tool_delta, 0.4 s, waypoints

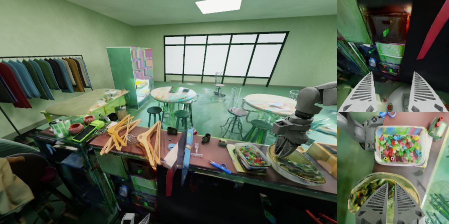R 602 495 459, 2 100 1, 0 -1 100, 18. L -178 828 318, 0 65 76, 100 1 -1, 119. Base. Camera 597, 0 46 89, 100 0 0

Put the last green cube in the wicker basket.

R585481493502501451499 L500500500500500500500 B500500500
